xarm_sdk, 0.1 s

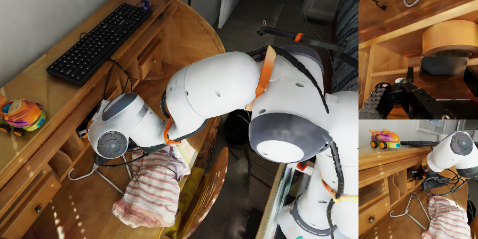R 761 65 256, 69 -41 -59, 51 86 -1, 72. Camera 236 414 963, 29 -54 -79, -88 -47 0
arm.set_servo_cartesian([760.7, 65.3, 256.2, -179.1, 53.6, 150.3])
arm.set_gripper_position(692)

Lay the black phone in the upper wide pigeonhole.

arm.set_servo_cartesian([756.2, 68.5, 255.6, -179.1, 53.6, 150.3])
